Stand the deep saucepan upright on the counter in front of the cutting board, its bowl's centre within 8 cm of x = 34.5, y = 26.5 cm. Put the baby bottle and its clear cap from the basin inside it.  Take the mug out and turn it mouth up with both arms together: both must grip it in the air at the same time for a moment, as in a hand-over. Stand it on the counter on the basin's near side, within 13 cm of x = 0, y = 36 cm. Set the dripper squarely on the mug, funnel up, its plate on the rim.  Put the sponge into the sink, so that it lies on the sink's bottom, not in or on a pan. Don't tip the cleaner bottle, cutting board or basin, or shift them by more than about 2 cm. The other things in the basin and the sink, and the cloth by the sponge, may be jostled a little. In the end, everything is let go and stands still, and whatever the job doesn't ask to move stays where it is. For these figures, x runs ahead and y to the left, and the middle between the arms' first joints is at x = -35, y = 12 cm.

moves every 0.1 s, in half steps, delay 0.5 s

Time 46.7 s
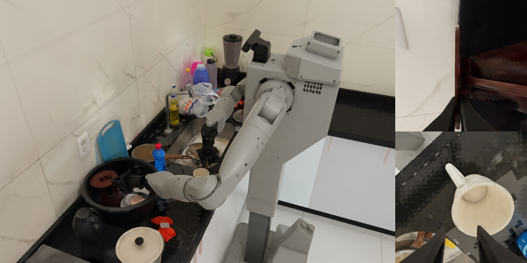C534 R511797609494599491413490451033e553755714 L394790570405516526515599496005e515733486

R529444579480510499500e588472581 L513416516504500520496
R525432589477514503500 L526400494506498521496
R524430594477516503500e618468580 L538398470506496519496
R533440584478514500500e614470569 L547422456505496513496
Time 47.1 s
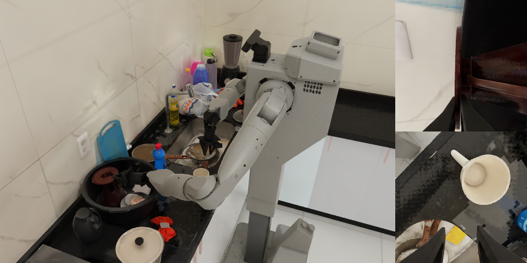C534 R512786620491598482411484458033e562750727 L396788575404513527513599497005e514735487

R533446577480512499500e607468558 L556458452504498505496e538458450
R528452571485510500500e597466550 L558472456504498505496e538460455
R524458566487510499500 L547478466513502499496
R523460558485508500500 L531482481519506493496
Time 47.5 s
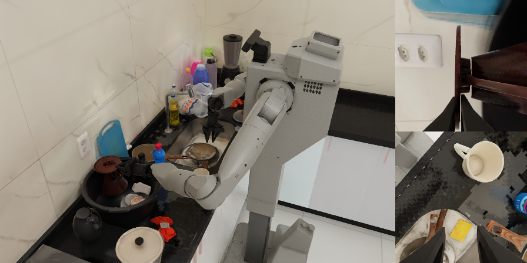C534 R515774633487594469408477467033e578746740 L400771578404501527502600503005e516731484

R522462556485508500500 L515474483519504494496
R517484536493506499500 L515466479524504495496
R512502515 L525470481531508492496
R507504497 L529472476530508490496
